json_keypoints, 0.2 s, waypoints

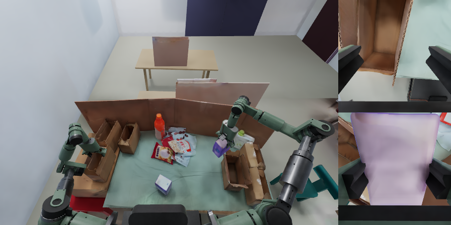R 467 -394 332, 1 -4 -100, 83 55 -2, 59. L 414 457 270, 1 0 -100, 4 -100 1, 75. Camera -77 -31 1254, 67 0 -75, -1 -100 -1
{"right": {"points": [465.9, -389.5, 452.4, 434.0, -416.4, 333.1, 499.9, -372.5, 331.8]}, "left": {"points": [411.8, 457.1, 389.9, 415.2, 408.9, 270.1, 411.8, 504.2, 269.6]}}

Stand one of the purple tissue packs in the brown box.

{"right": {"points": [420.4, -415.3, 447.5, 401.9, -431.4, 328.5, 437.7, -417.9, 327.3]}, "left": {"points": [410.7, 455.1, 389.5, 414.2, 407.0, 269.7, 410.7, 502.3, 269.3]}}
